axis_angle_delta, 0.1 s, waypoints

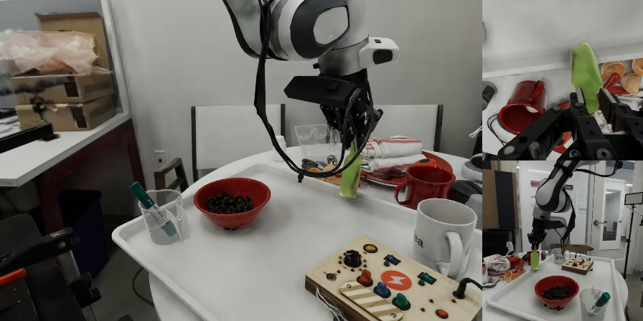R 739 -19 151, 26 -1 -97, 8 100 1, 18. Camera 156 -364 403, 58 71 -39, 76 -65 -6

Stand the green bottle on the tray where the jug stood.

position: -6.4 0.9 2.2; rotation: -0.90 -0.42 -0.15 0.6; gripper: 0.0
